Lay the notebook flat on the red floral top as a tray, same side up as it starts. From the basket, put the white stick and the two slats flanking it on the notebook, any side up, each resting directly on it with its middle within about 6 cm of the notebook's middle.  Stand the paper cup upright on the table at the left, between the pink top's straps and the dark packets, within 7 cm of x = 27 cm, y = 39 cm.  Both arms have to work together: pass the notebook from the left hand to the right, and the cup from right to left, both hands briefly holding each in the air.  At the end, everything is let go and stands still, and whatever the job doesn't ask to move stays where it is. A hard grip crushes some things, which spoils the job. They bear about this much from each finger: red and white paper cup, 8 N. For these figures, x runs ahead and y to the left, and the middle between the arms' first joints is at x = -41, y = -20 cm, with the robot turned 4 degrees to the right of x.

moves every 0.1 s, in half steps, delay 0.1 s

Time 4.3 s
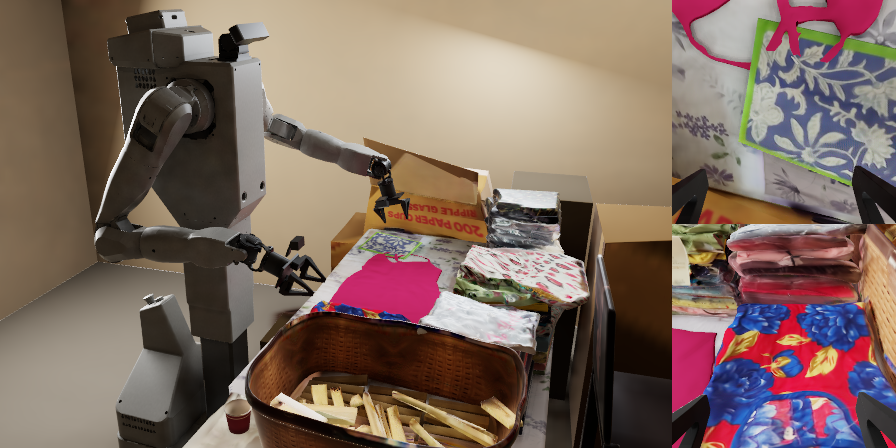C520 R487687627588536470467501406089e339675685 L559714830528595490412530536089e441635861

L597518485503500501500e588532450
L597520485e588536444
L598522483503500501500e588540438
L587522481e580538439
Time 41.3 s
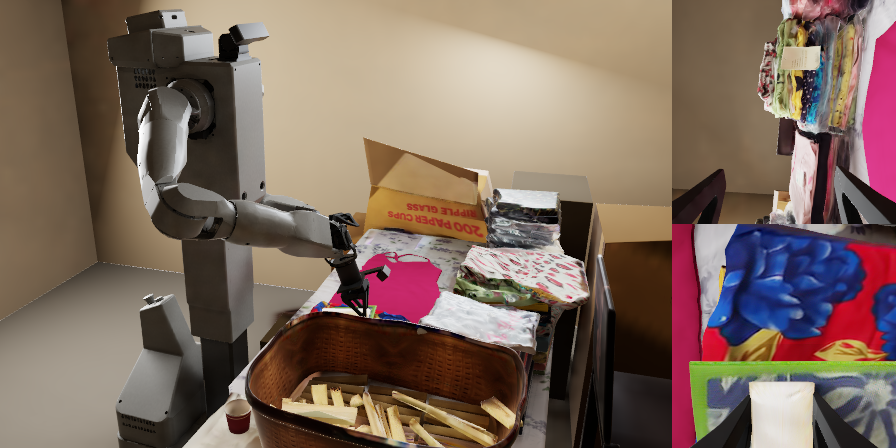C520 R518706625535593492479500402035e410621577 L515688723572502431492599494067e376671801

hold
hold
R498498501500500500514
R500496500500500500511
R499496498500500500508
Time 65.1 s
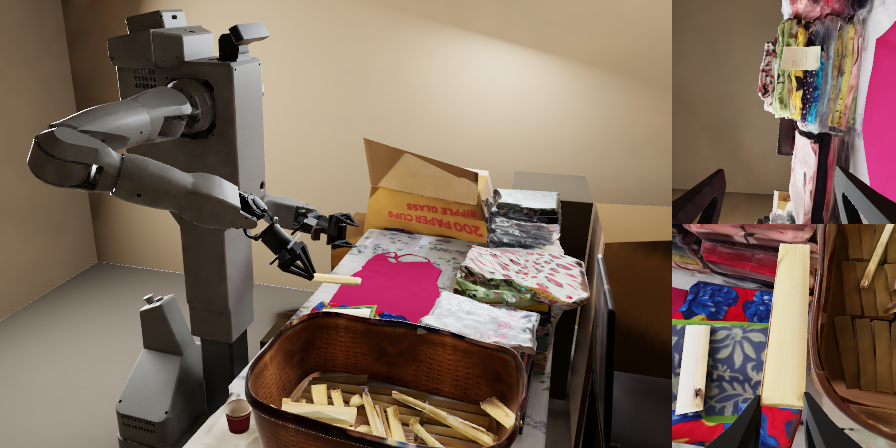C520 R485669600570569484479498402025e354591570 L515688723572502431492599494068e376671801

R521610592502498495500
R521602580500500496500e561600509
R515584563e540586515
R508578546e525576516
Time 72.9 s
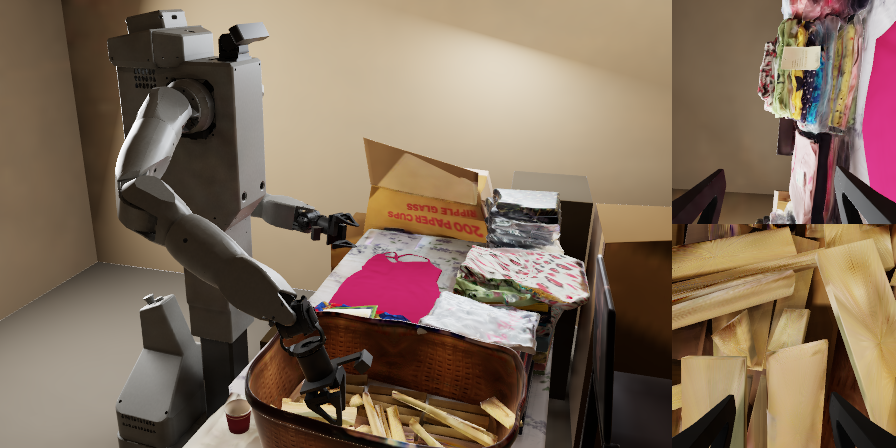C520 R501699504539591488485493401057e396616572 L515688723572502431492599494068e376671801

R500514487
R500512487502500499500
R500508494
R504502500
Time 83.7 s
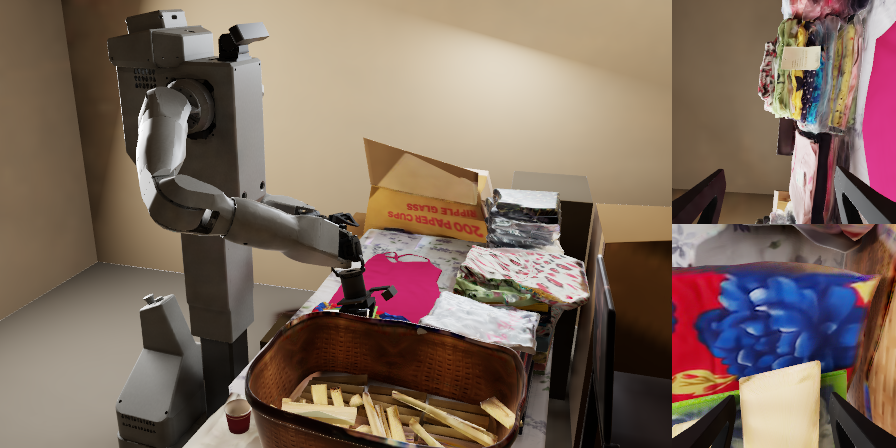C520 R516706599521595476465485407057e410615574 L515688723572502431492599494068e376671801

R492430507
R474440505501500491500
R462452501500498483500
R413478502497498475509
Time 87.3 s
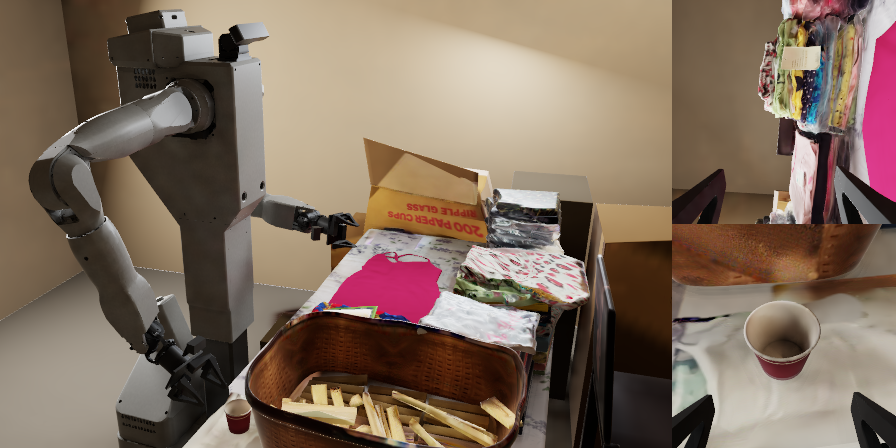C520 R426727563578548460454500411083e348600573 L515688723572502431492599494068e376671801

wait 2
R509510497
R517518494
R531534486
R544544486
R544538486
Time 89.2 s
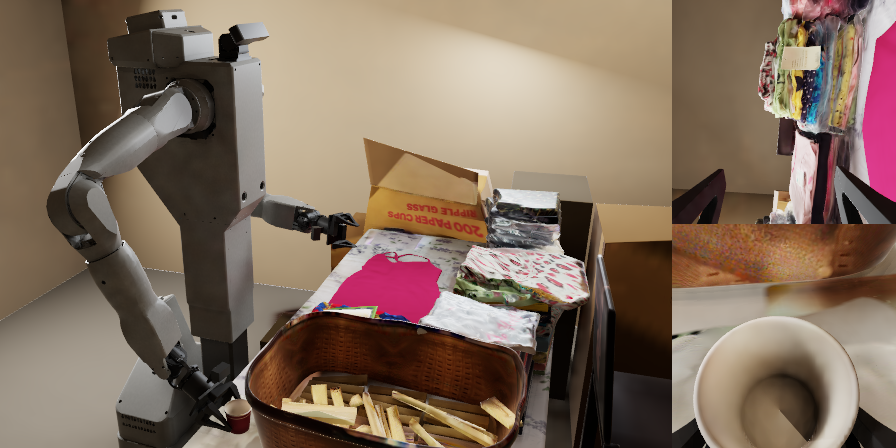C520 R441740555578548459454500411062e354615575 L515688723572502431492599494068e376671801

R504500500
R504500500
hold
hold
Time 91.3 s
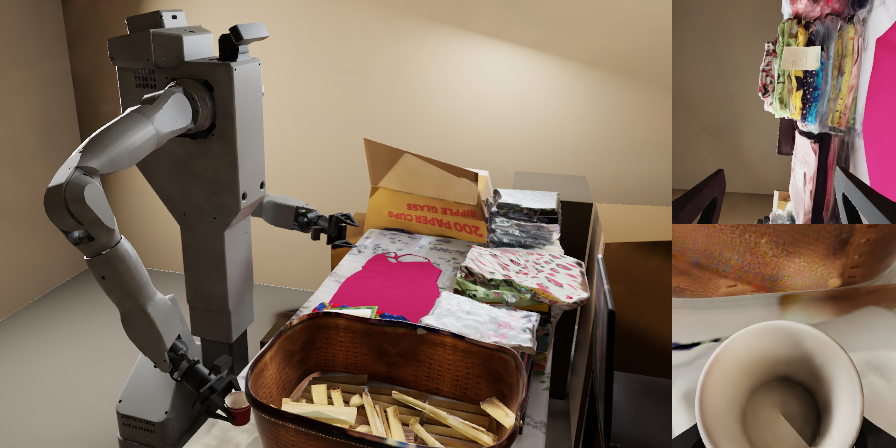C520 R441732558579547460454501411056e351608574 L515688723572502431492599494068e376671801

R464420524498492501500
R470406545498482501500
R476392562500474500500
R484384572501468502500
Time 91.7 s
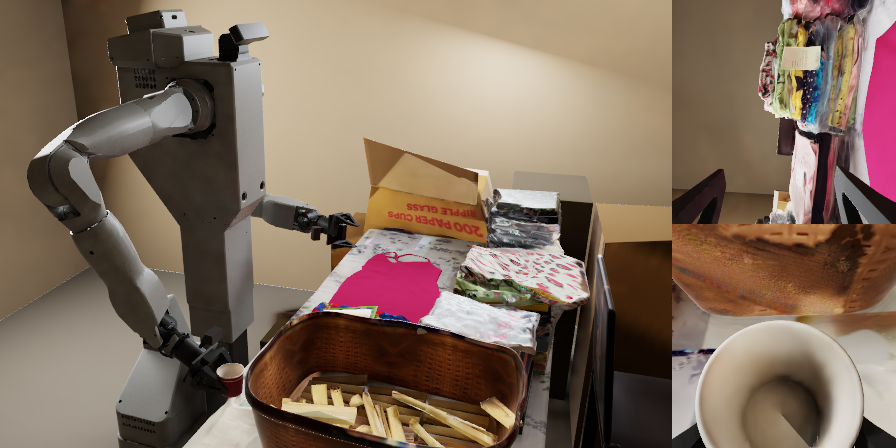C520 R438715568584546471466501406056e346592573 L515688723572502431492599494068e376671801

R486384571499468503500
R505396581498466501500
R521404590498466501500
R546424596498466501500e504448500
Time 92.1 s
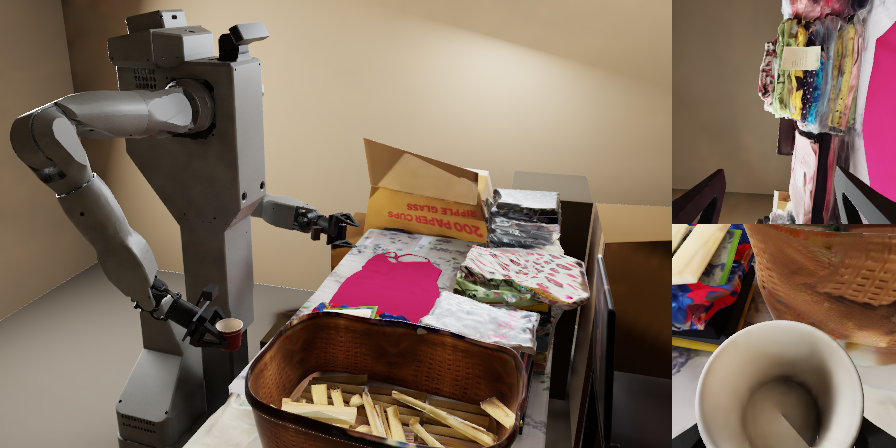C520 R437696584587548491489500401056e342575573 L515688723572502431492599494068e376671801

R563436607500464500500e512474498
R570454615501462502500 L502498499500502506500
R568464620503464503500 L505494496500504513500
R571468610503468501500 L516484492502508527505
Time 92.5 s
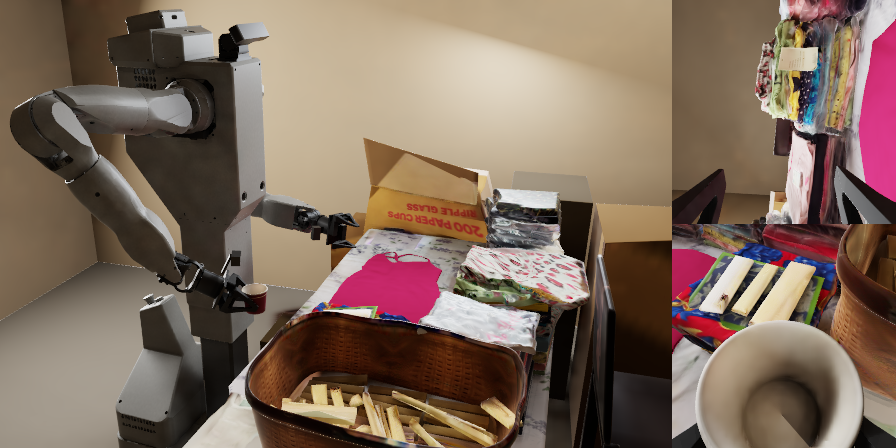C520 R450685602587548510512499401056e343572573 L515688723572504430488599494068e376671801

R581464611502466499500 L526474488503510537505
R590458612502464495500 L533462486503512542505
R555474569503480497500 L527464488502510527500
R551478569502480499500 L529466487500510530500
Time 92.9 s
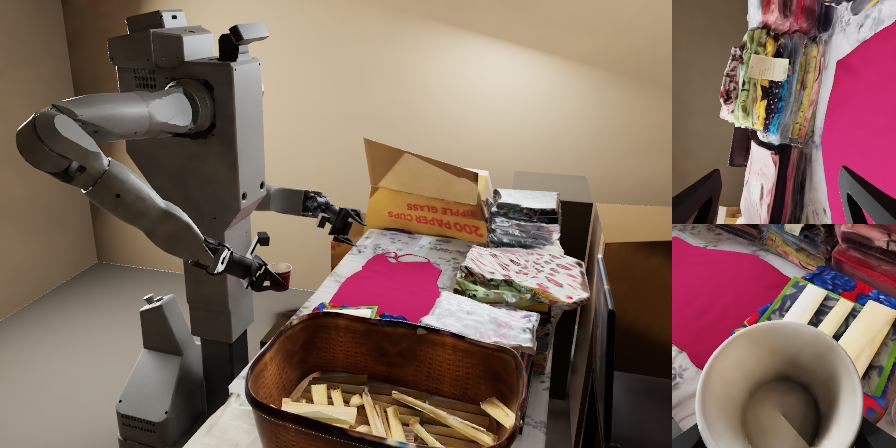C520 R465679622583548530534499406056e346580572 L518685720562524426462592498073e383674801

R527490543501486502500 L521480492503508525500
R550486565502480499500 L527472488502510535500
R570478585501474497500 L532470488503512542500
R561482571501480497500 L532468488502510533500e596520505
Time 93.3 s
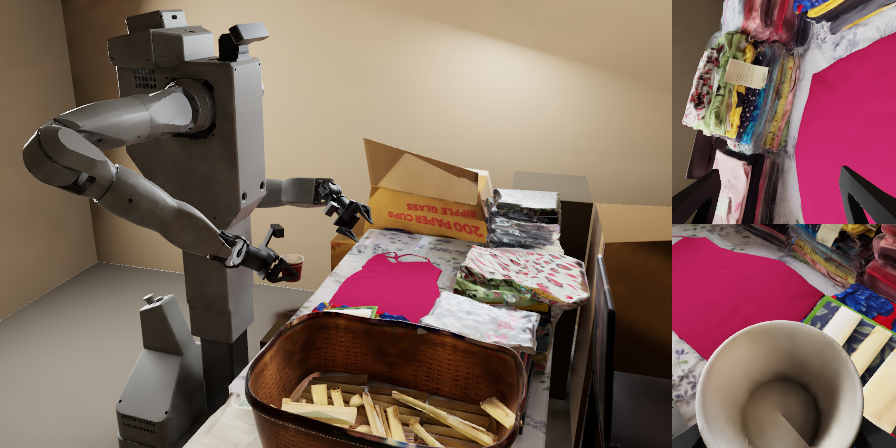C520 R472678633577550540546500411056e350589571 L521683718548540422440580504074e395678800

R557486566505482496500 L536464489502508529505
R540494545501486497500 L521482492503508526505
R551498551499482498500 L524482491503510531500
R547494551501484497500 L522480490502508527500
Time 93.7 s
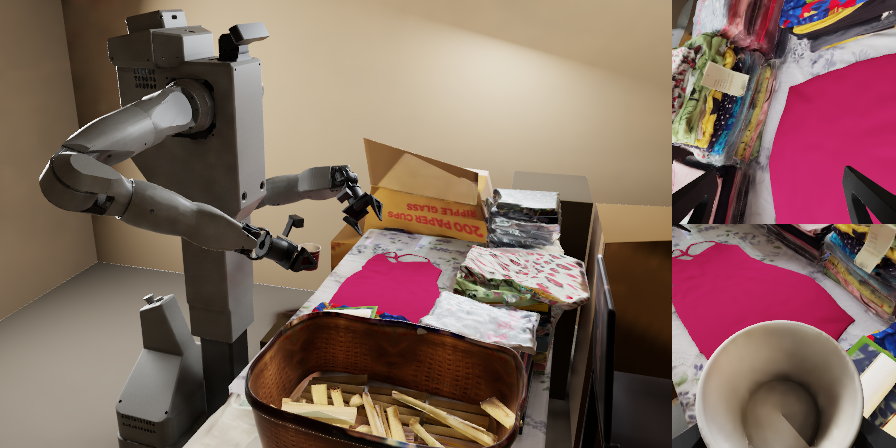C520 R483676647570549551559500419056e358604571 L525677716530552420422561511078e415682800

R557494556502482499500e542586516 L530476489503508531500
R550496548502484499500e539578518 L523480492502508527500
R552506555502484499500 L530476489504512539500
R536516561503484503500 L523480492503508526500
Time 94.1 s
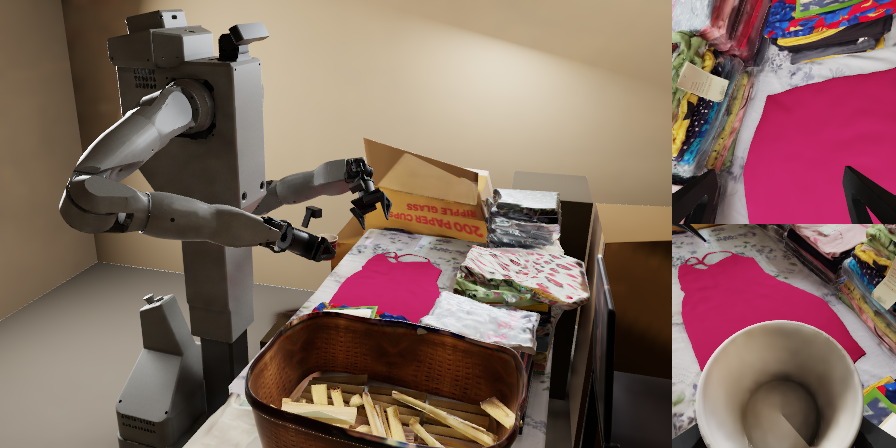C520 R494674655565548559568498427056e366618574 L529674714513558420411543517078e430682798

R551510562503482501500 L531474486504510539506e608482505
R552498549501484497500 L522480490502508527506e580482521
R567496550500484496500 L531478491505512537500e606470522
R552500549501484497500 L525482497505506524500
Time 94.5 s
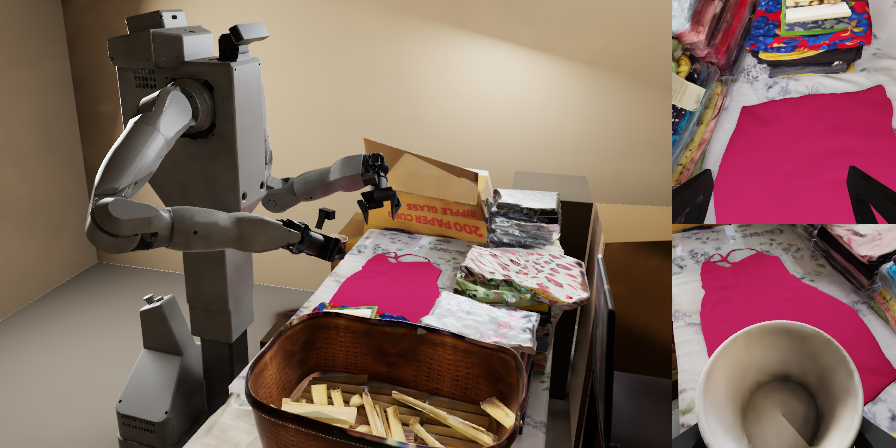C520 R502676666557549567576500436056e378630578 L533670712495560420405523523083e446679799

R561502556501482497500 L526482497504506528500e581470523
R547502551502484499500 L514484493500504517500e557472534
R559502555502482499500 L516492496504508522500
R550500548502484499500 L517492506505502513500
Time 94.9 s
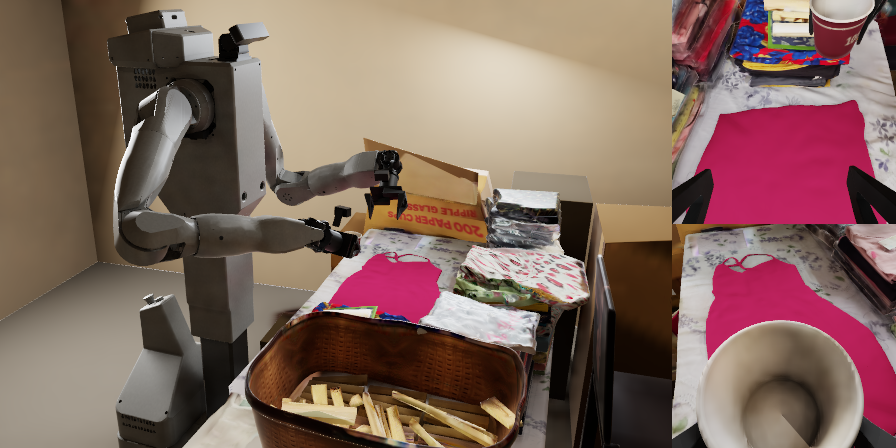C520 R511678676547548574584500446056e391639584 L535667711482559422404507528083e458674803

R564500553499484498500e580544543 L514498497502502510500e541472530
R550500548499486498500e564538540 L502498493e529472543
R557506562502482499500 L500510500505504507500
R549502552502484499500 L513506506
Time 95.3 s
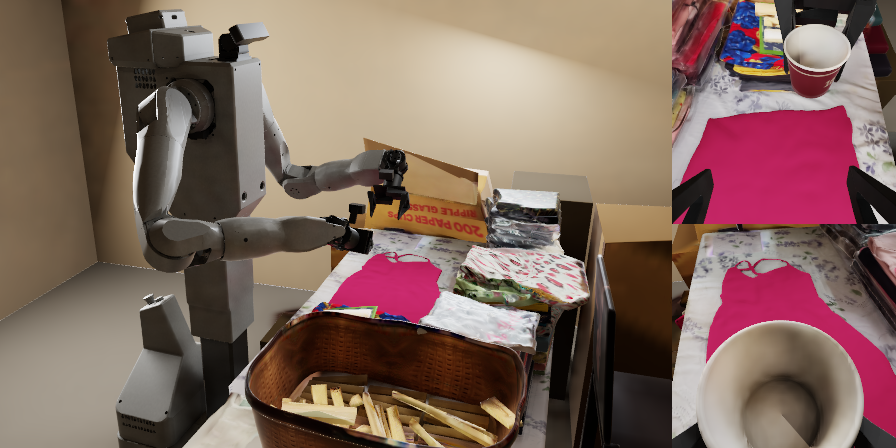C520 R521679685539548578590500456056e405645590 L536668710477559423405501530083e464670808

R563498556501482497500 L504506494e514484520
R565500566501478497500 L495512487e511484524
R561500550499484498500 L497514497
R544492543501488497500 L504504505
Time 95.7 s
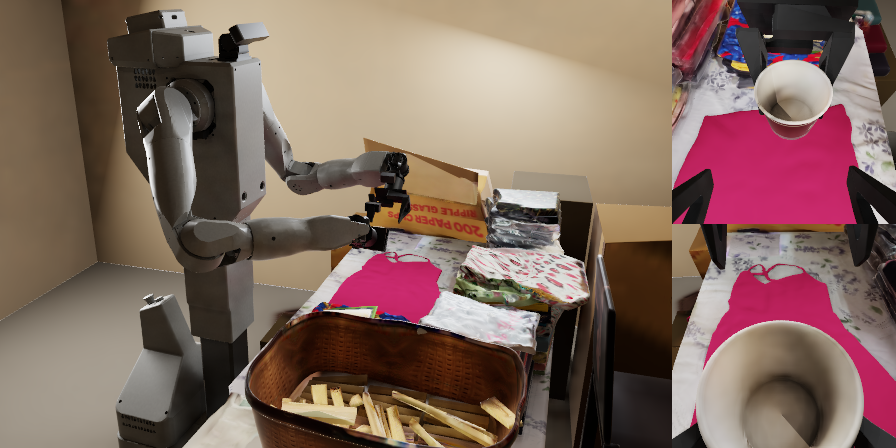C520 R531681693530549582594500465056e417648597 L536669707475559423405500531083e465668811

R515490524501492497500 L503500503
R507500502 Le504492511
R502504495e494506502 Le504492511
R500504496 L503500503
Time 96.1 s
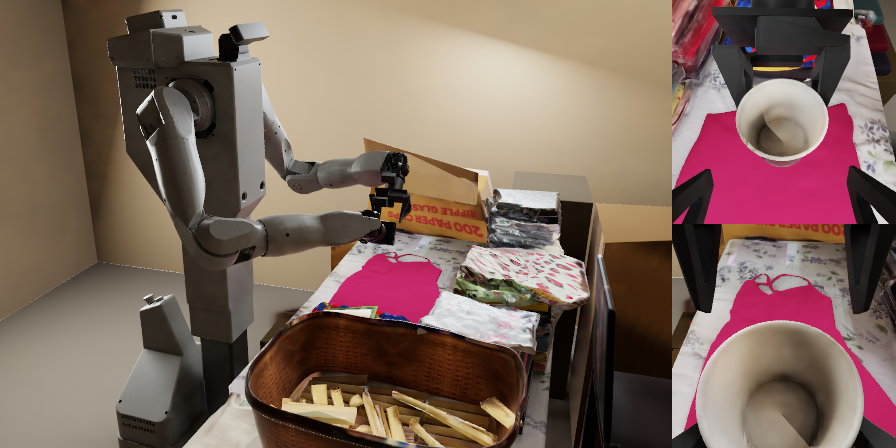C520 R534679699526548584596499471056e425649601 L536669708476559423405500530083e466668812

R497506499
R497504497
R499502498
hold
hold
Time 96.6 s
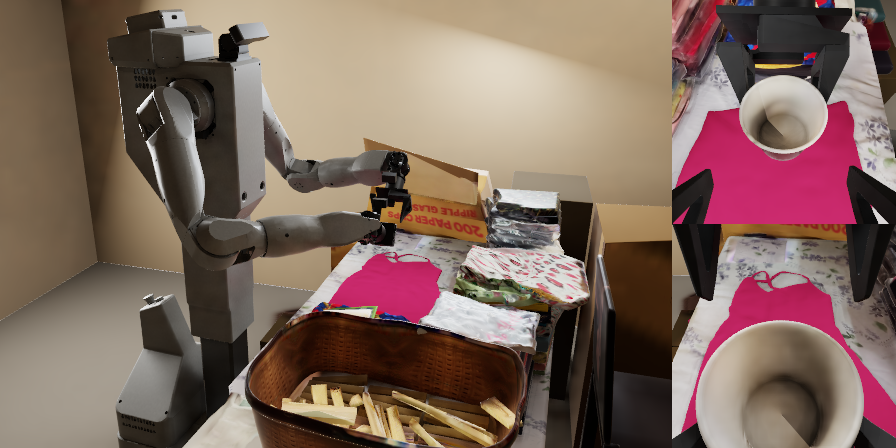C520 R534680698526548583596499470056e424649601 L537669709476559423404500530083e466667813

hold
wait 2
L496500489
L491502476
L485504465
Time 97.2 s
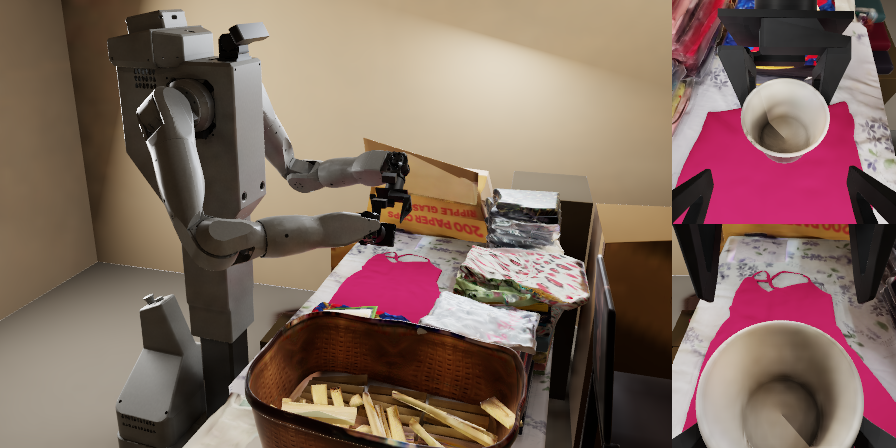C520 R534680699526548583596499470056e424649601 L536669707476559423404500529083e466667812

L482504458
L485504459e505502490
L488502462e507500491
L491500471498500501488
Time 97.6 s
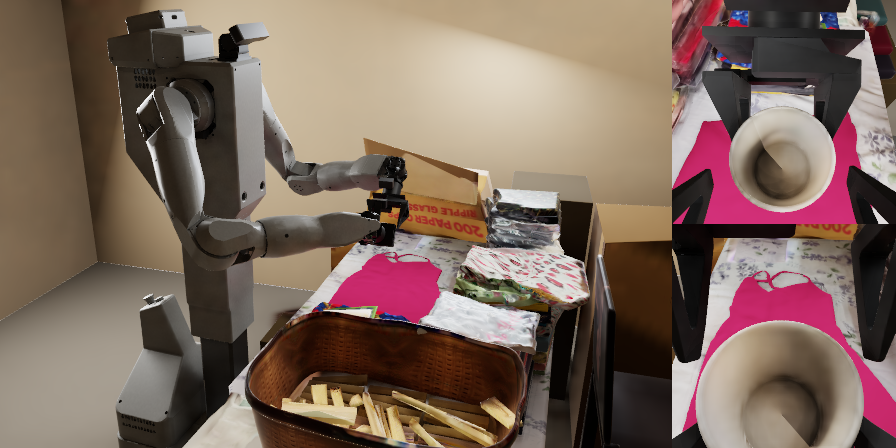C520 R534680699526548583596499470056e424649601 L533671698475559423405500530083e467668809

L494500477500498500488
L496498484500498500493
L499498492
hold
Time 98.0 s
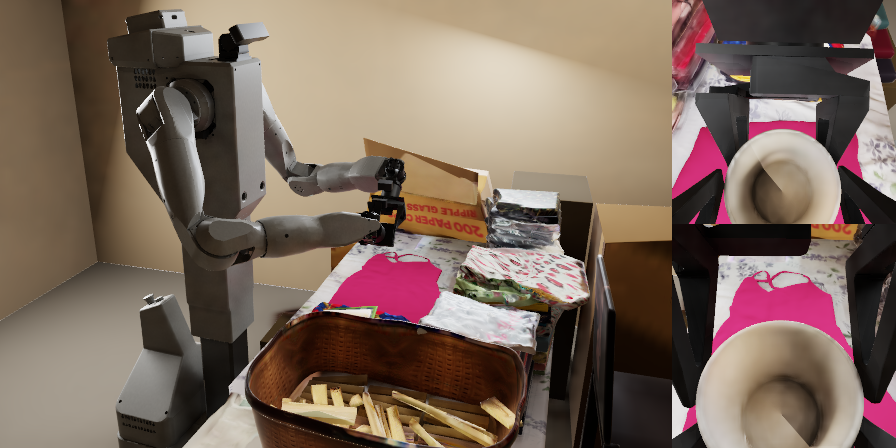C520 R534680699526548583596499470056e424649601 L533671696476559423404500529070e467669807

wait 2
L499498498499500498491
L499498498499500498491
L499498498500500500495
hold
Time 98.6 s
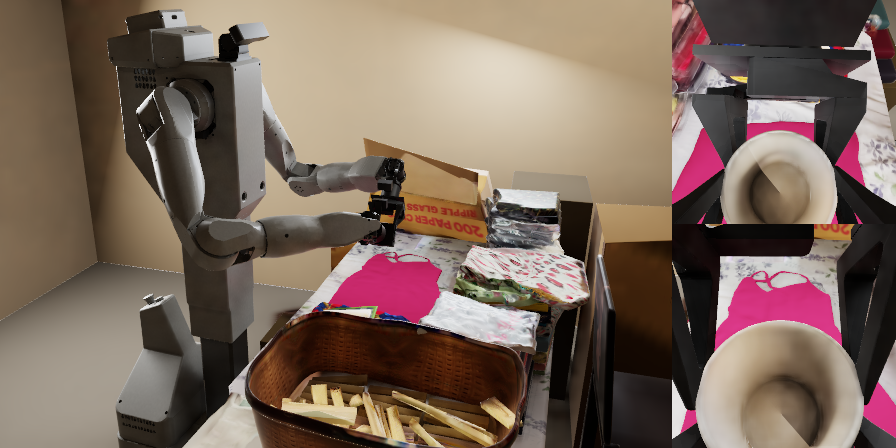C520 R534680698527548583595499470056e424649601 L533671696477559423404500529063e467669807

hold
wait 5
R500500500500500500523
R500500500500500500523
R501500497500502500514
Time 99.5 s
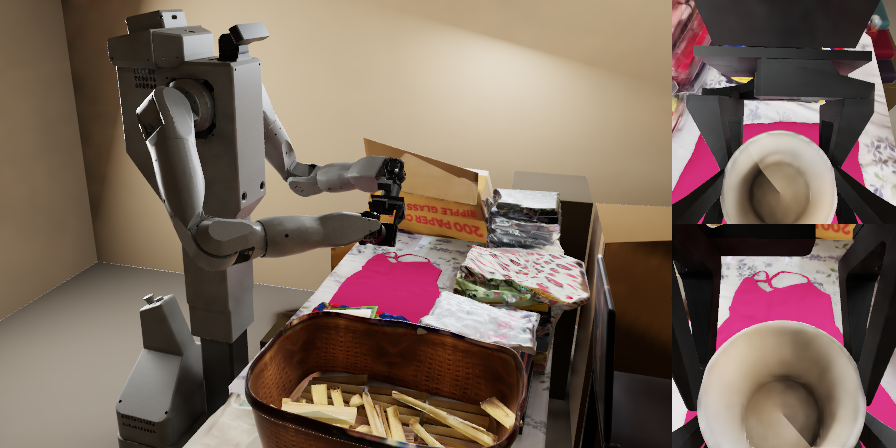C520 R534680698526548583595499470076e424649601 L533671696477559423404500529063e467669807

R500500500
hold
hold
hold
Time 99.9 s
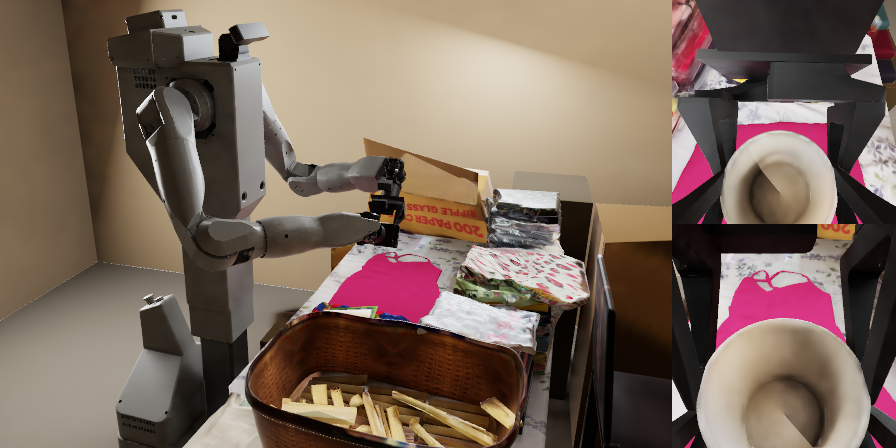C520 R534680698527548583595499470077e424649601 L533671696477559423404500529063e467669807

R498496488
R494496477
R485496454
R480496435
R463496435500504500500 L506500515
R451498442500508500500 L510496528
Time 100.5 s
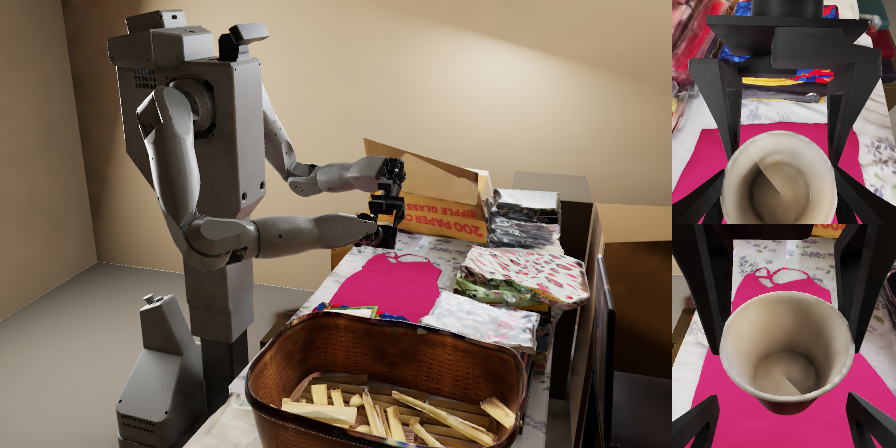C520 R531679691527548583595499470077e419647597 L533671696477559423404500529063e467669808

R417500467501512502500 L522494560
R396502479501518502500 L538490592499498498500
R376506488500518504505e370494467 L556510618502478499500
R409512491500512504505e408498481 L537518578504480500500e477484553
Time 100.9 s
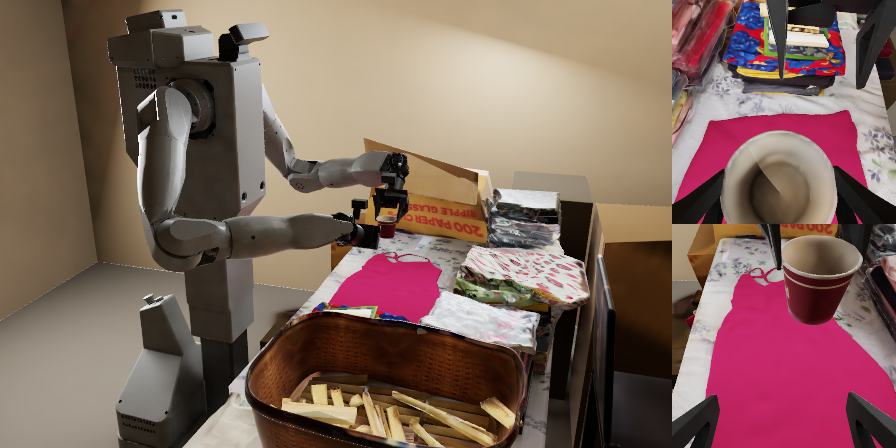C520 R514676684537547580591498459079e401644589 L540668710481558421403502524063e466666814

R409510491500514504500e406488482 L533534577503474503500e465490549
R435504492499512503500 L515522546501486504500
R419496494501512502500 L540530573501468502500
R441506490499512503500 L527528550503476501500
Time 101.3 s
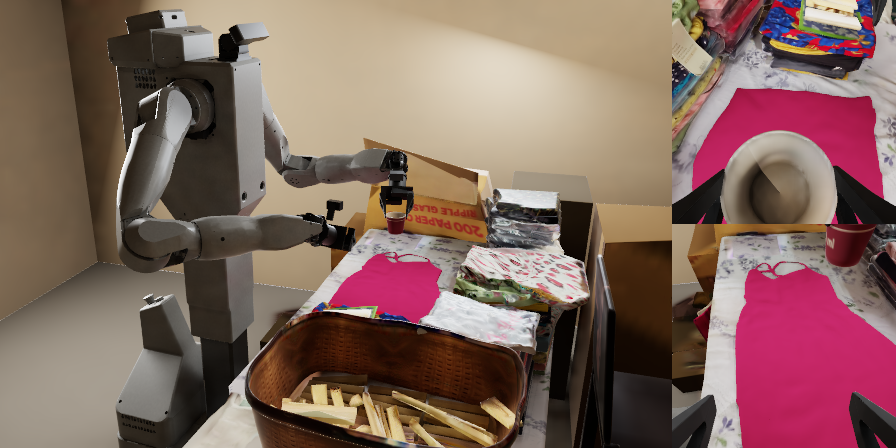C520 R502677683544547576587498450081e384642585 L547672722493559419400501509063e460665822

R417504495500512504500 L540538575501462502500
R438502493501510502500 L519532544501476502500
R423502494501510502500 L536536568499464503500
R416502491501514502500 L552548588499452503500
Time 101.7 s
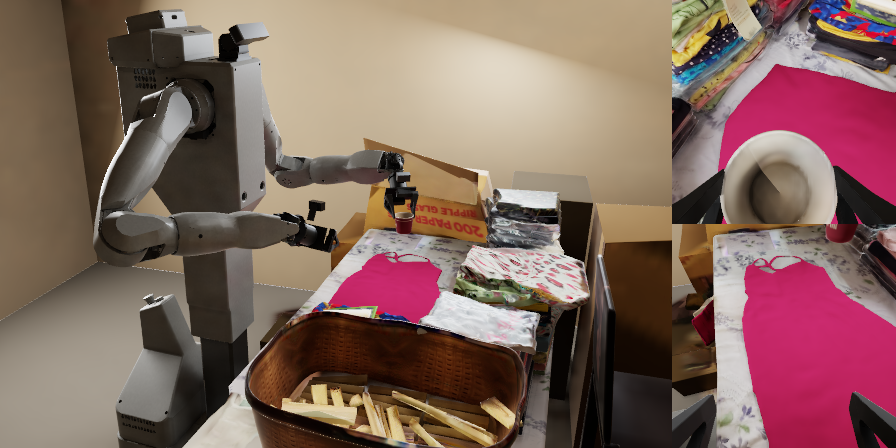C520 R490677683549547573583499445081e374637582 L554676733510559420401501489063e453667824

R426502491499512503500 L570552615498440501500
R445504495500506504500 L561566614500440504500
R479504495 L559564606500442504500
R495498498 L560560604498442505500
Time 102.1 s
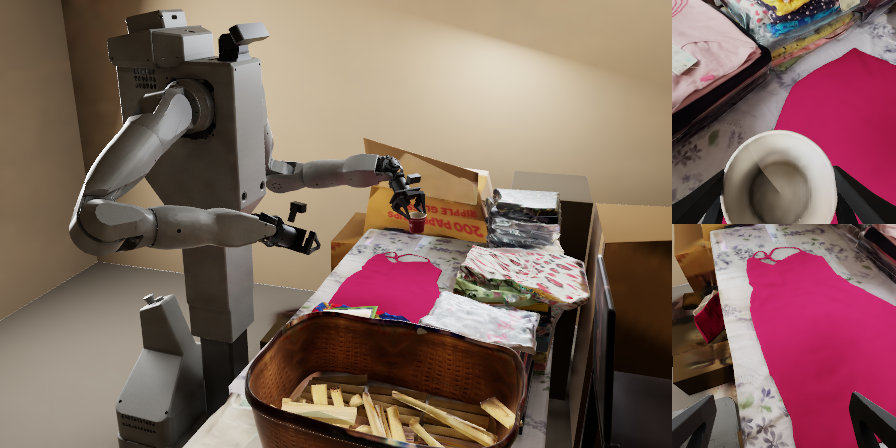C520 R478677681553548569579501439081e364629579 L570685758544558432416502446063e443672820

R499498498 L563558607497440503500
L567554612498440501500
L566556604499442503500e501526434
L568552603496442501500
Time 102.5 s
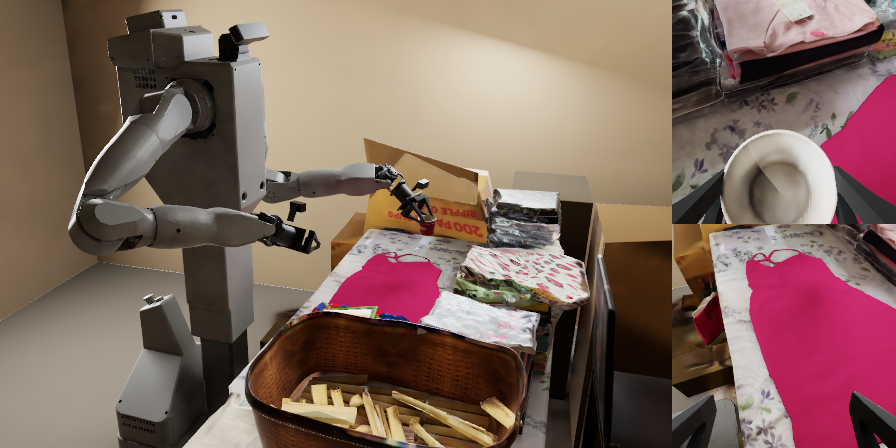C520 R478677681553548570579500439081e364629579 L583697781568559456445501416063e440677809

L574550601496442500500
L575556598496442500500
L576574578498448501500
L579582564498454501500
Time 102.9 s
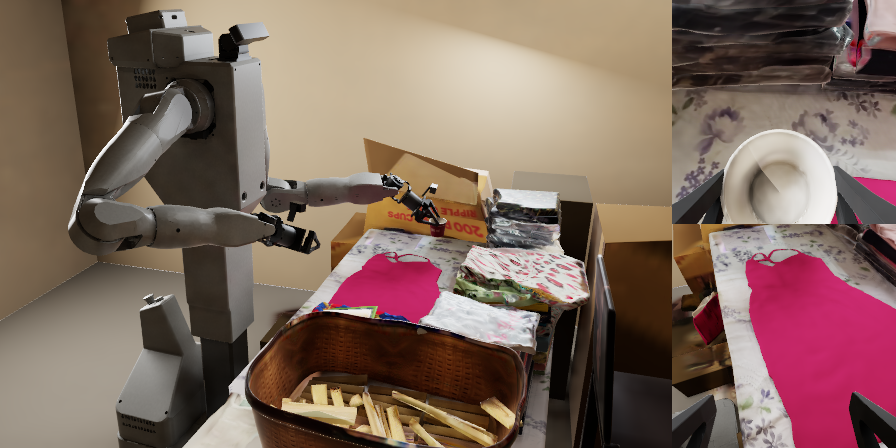C520 R478677681553548570579500439081e364629579 L596706802579559484479501402063e445680796

L570580545496464501500
L561568533496472500500
L541552523497482499500
L524542513500490500500
